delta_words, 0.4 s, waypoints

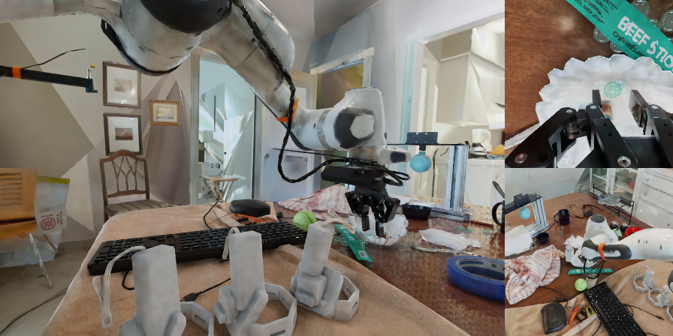R 311 191 630, 18 98 10, -48 0 88, 35. Camera 228, 0 7 100, 100 -3 0

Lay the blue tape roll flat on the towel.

R right 10 up 55 near 23 ccw 2 close 1
